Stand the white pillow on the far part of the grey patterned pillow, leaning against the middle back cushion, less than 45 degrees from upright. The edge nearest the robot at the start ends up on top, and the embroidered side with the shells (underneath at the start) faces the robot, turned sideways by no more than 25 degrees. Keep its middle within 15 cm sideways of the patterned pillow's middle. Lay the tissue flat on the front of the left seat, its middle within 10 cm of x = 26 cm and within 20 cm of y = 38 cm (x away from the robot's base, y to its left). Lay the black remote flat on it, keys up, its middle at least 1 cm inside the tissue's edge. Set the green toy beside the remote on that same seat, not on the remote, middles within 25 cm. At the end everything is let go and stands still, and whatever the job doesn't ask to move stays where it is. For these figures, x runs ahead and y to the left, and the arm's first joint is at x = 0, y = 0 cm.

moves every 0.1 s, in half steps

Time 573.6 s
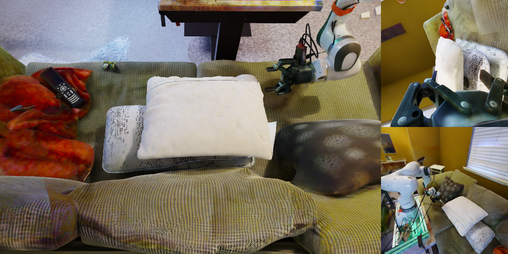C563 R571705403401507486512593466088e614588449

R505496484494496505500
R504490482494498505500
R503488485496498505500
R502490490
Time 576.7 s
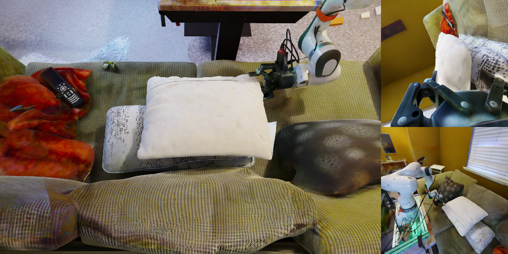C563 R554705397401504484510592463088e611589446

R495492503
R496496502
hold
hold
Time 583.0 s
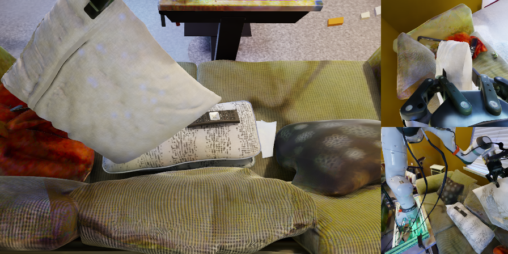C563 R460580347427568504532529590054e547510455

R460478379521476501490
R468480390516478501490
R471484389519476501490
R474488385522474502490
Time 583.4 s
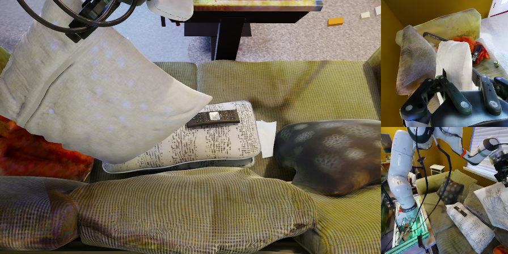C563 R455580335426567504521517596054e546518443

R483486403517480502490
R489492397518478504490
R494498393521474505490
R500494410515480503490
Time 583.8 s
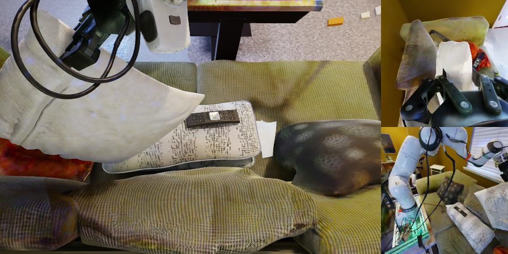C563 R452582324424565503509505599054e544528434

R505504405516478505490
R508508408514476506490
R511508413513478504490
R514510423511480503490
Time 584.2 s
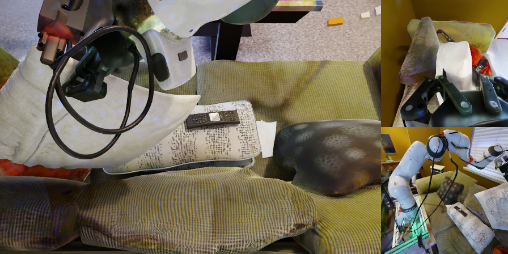C563 R452586313422562501498496600053e542537427

R515512434508484503490
R516512444508486503490
R515510456507488501490
R515508463506490499490
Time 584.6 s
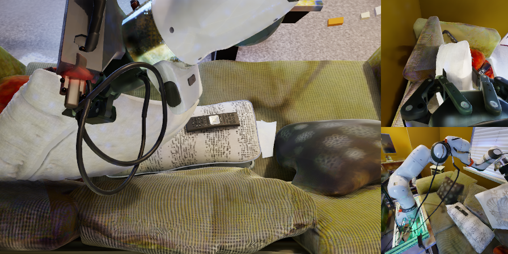C563 R454589307420560498491492599053e541544423

R514504470506492499490
R511502474506492499490
R513502477506494499490
R513504477506492499490
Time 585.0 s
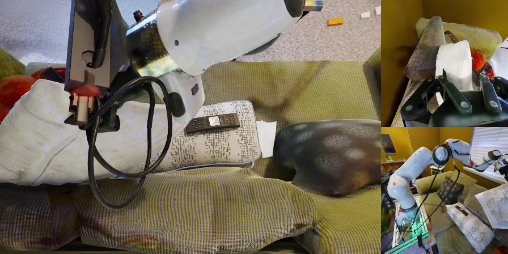C563 R454590304419559498490490599053e540547422

R513506477505492497490
R512506480505492497490
R513506482504492495490
R513506482504492495490
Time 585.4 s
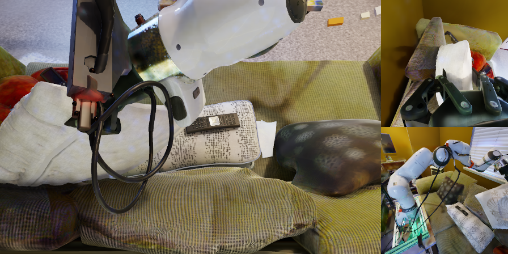C563 R454590304419558498489489599053e540548421

R512504485504492495490
R512504485503494496490
R512506485503494496490
R513506486503494496490
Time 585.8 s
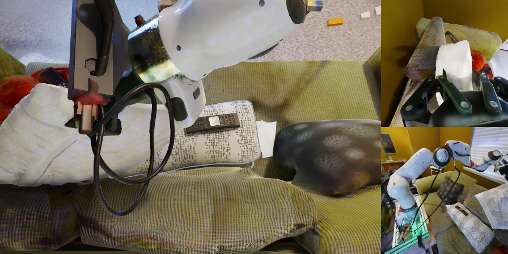C563 R454590303419558498488488598053e539549421

R511504487500496496490
R510504488
R511504490
R509502491
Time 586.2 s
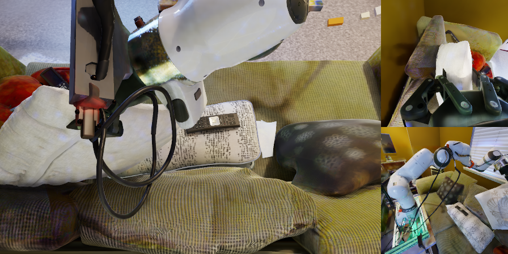C563 R455591303420560498487486598054e539550421

R507502492
R507500492
R505500493
R503498494
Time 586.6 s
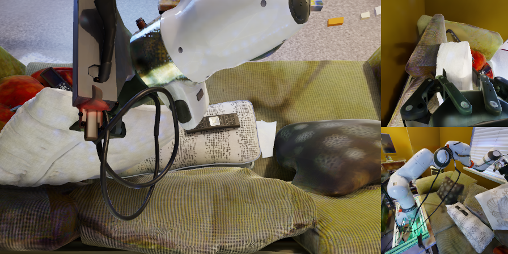C563 R456592302420560497486486598054e539550420

R502496495
R499496494
R499496494
R497496495
R498496496
R498496496
R496496497
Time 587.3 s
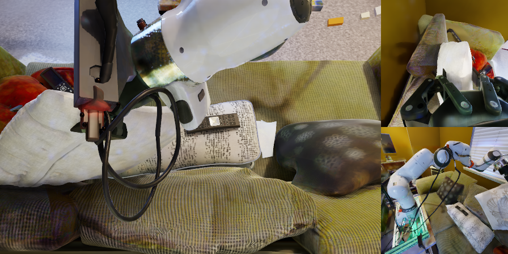C563 R456592302421561496486487598053e539550420

R497496499
R496496500
R496496502
R496496502
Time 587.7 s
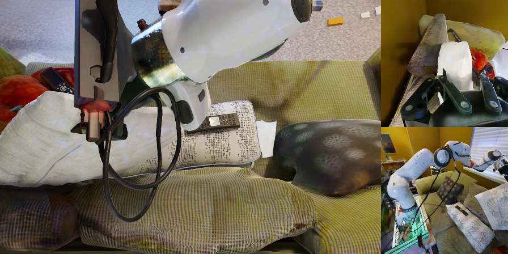C563 R456592301421561496485488598053e539550420

R495496503
R495496503
R524500508500502509490
R553506511501502515490
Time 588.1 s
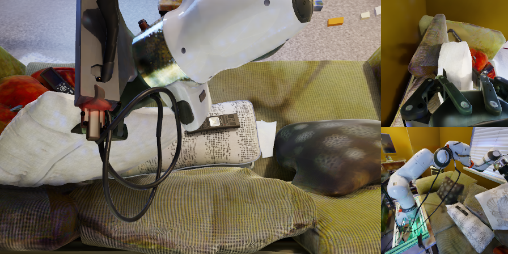C563 R457592301420560496486489598053e540550420

R582510514502502521490
R579508517503502519490
R586512523502500517490
R584512531502502517490
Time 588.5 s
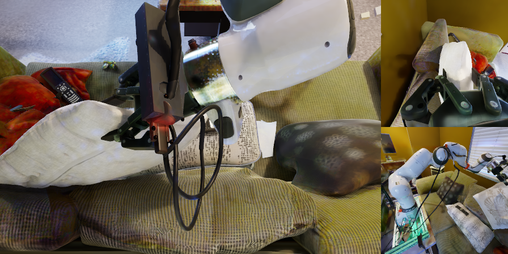C563 R469595299415552495487489599053e548549420

R586512539503502519490
R568506539503504514490
R572508539505504513490
R576508542505504513490
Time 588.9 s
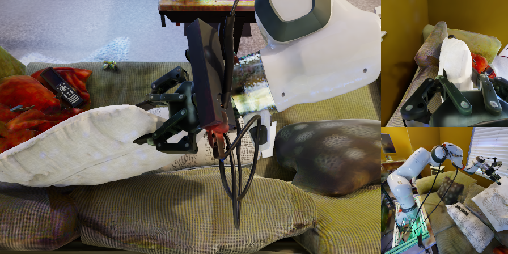C563 R480599300411546494487489599053e556548421

R583510542504506516490
R570502543505506513490
R573506541505506513490
R573506541503506514490
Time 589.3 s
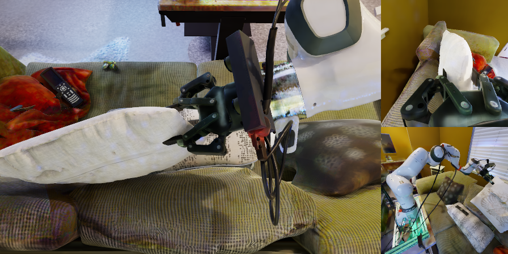C563 R491604302410542494488489599052e563548422

R578512541504506516490
R562506537505506513490
R566512536506506515490
R567518533506508515490
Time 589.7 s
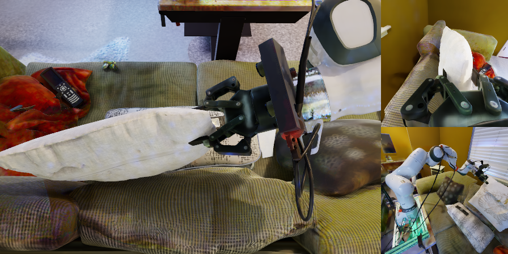C563 R502608304408540494489490599052e568549423

R574524534504508516490
R559516530506508515490
R561520527504508516490
R561522527504508516490
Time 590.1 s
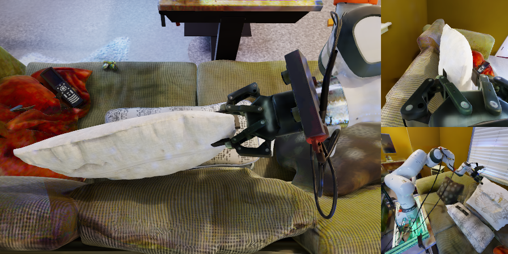C563 R512615306407537495490490599052e573553423

R567528524504508516490
R557518522506506515490
R559524523503506514490
R560528525503508514490
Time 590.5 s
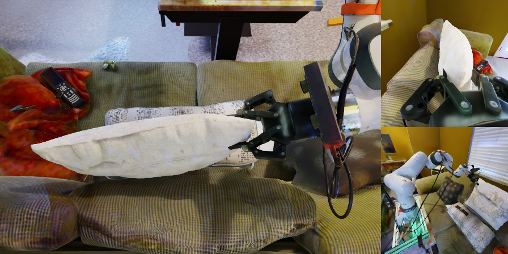C563 R521622307406533495491490599052e577559423

R565532525501508515490
R556526525502508512490
R550524526500508513490
R542518525501508511490
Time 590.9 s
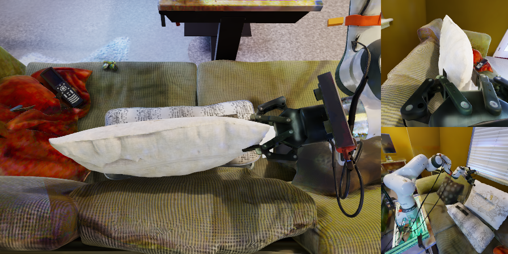C563 R529629309405530496493491599052e580565423

R536514526500508509490
R534510525500508509490
R529504525502508508490
R525502526501508506490
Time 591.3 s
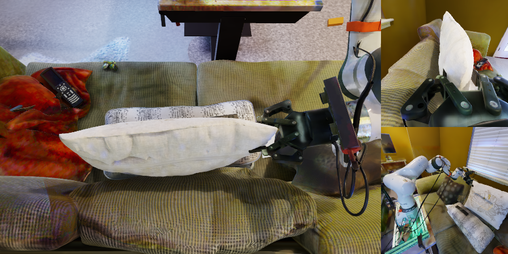C563 R533633309404528495493492599052e581569423

R522502525501508506490
R519500524501508506490
R517500525501508506490
R518502527501508506490
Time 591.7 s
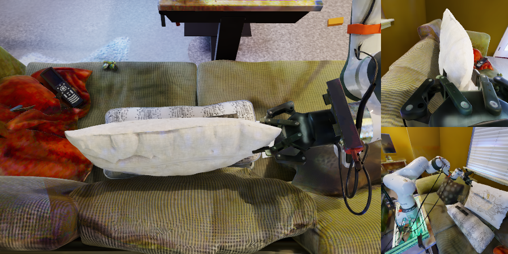C563 R535634310404527495493493599052e582570423

R516500526503508505490
R512496523503508505490
R508492523503508505490
R505490522503508505490
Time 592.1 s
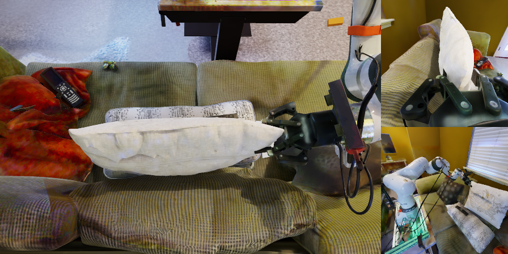C563 R536635310404526495493493600052e583572423

R505490522505508504490
R505490522505508504490
R502488521505506504490
R499488519505506504490
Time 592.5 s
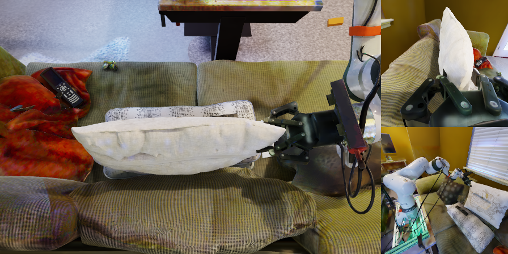C563 R538635311404526496494493600052e583572423

R496488518505506504490
R495490516504506503490
R495494512
R496498509
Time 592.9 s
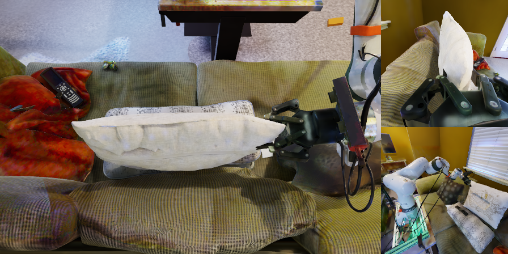C563 R537634312403525498496493600052e583572423

R497500506
R497502504
hold
hold
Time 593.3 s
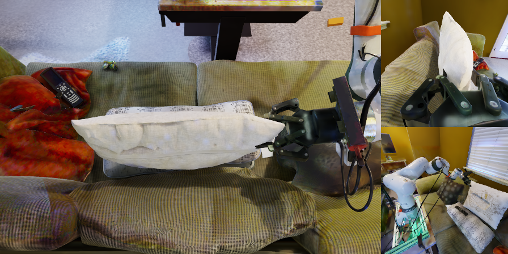C563 R537634313403525499497493600052e583572423

hold
hold
hold
hold
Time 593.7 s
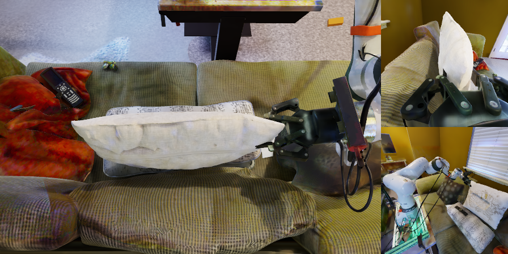C563 R537634313403525499497492600052e583572423

hold
hold
R498502501500500500536
R498502501500500500536
R500502500500500500536
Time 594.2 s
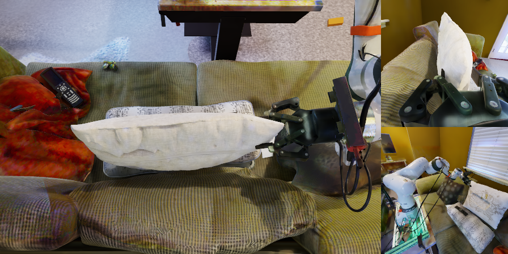C563 R537634313403525500497491600063e583572423

R501502497497498499529
R503500496497498499520
R502498495497498499511
R536474495497492486500
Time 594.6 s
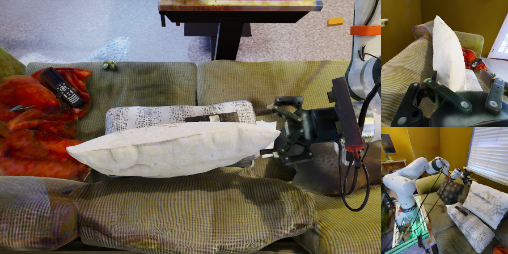C563 R537634314403525500497490599088e583571423

R567450499498488470500
R595426514500484457500
R609410531503484449500
R599408568505484453500
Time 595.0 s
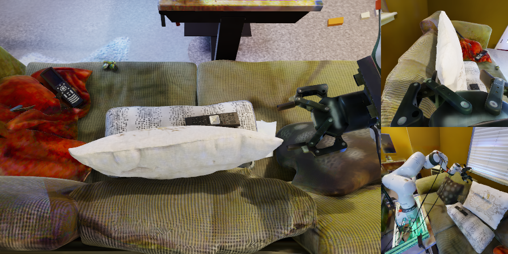C563 R550624313409541493489494599088e585556428

R583414599505486457500
R566424623506488463500
R558432637505490466500
R555432640503490467500
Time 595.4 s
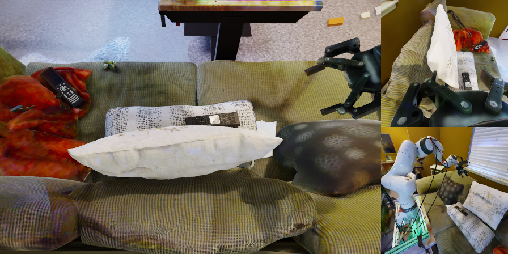C563 R562611327417555489483493598088e584532442

R552432640501490468500
R553428637500490466500
R551426633499492467500
R552424631499492467500
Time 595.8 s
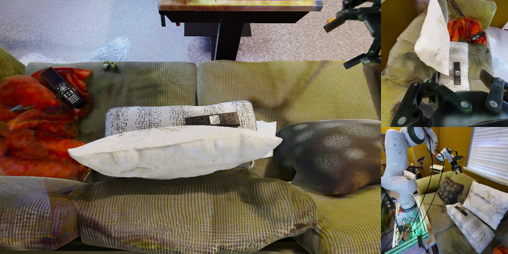C563 R572600346427567487477494597088e576514457

R550422627498492470500
R530446593498496479500
R510468558497500486500
R493488526496502493500
